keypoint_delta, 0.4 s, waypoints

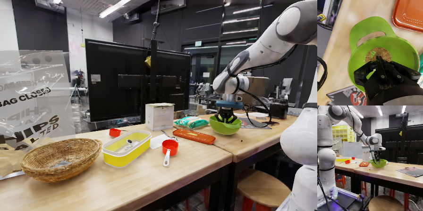R 420 285 874, 1 100 0, -90 1 43, 7. Camera 323, 1 18 98, 100 -3 0

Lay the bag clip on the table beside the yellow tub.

R500500503510501496487500507
